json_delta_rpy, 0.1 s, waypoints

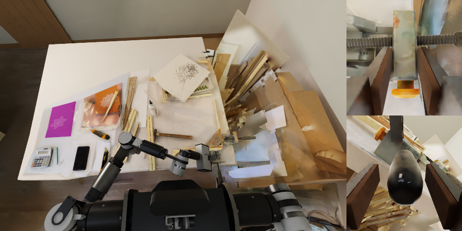R 134 -258 37, 100 -1 -4, 2 -78 63, 37. L 240 -235 49, -2 -65 -76, -100 3 0, 19. Camera 61 6 1038, 46 -1 -89, -5 -100 -2

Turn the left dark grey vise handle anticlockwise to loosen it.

{"right": {"position": {"x": -0.1, "y": 0.5, "z": 0.1}, "rotation": {"roll": 6.1, "pitch": 0.0, "yaw": -0.1}, "grip": 0.52}, "left": {"position": {"x": 0.3, "y": 0.2, "z": 0.1}, "rotation": {"roll": 0.1, "pitch": -0.4, "yaw": 0.5}, "grip": 0.09}}
